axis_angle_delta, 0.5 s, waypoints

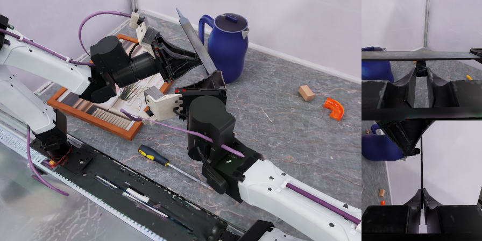R 222 -67 303, 86 51 1, -1 0 100, 4. L 285 14 277, 67 -69 28, -72 -69 5, 19. Camera -205 -227 716, 54 31 -78, 50 -87 0

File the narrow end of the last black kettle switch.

right position: 0.0 0.0 -0.2; rotation: -0.84 0.30 0.45 0.3; gripper: 0.0
left position: 4.2 4.7 0.3; rotation: 0.27 -0.30 0.92 11.7; gripper: 0.0
